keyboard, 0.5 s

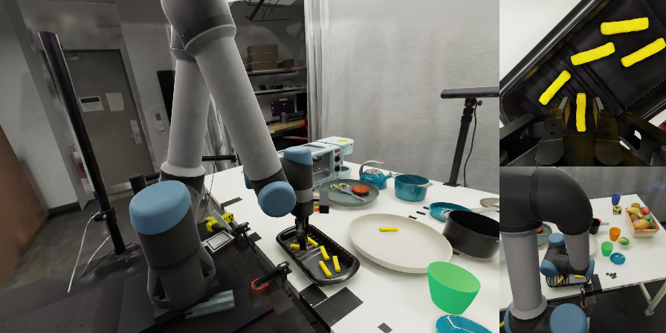R 112 442 542, 0 100 -1, -33 -1 -94, 30. Camera 478, -4 30 95, 99 14 0

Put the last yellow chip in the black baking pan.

> d10 r19 w1
